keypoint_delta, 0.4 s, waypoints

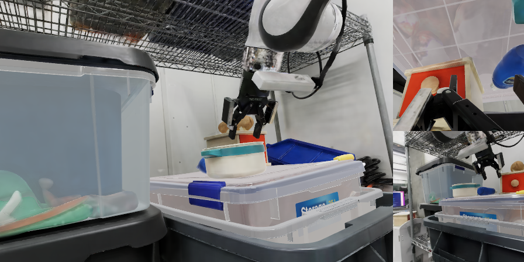R 129 -51 603, -21 84 51, -93 -1 -36, 71. Camera 291, 1 -13 99, 100 9 0

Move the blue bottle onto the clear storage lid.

R426481502546519463506520481
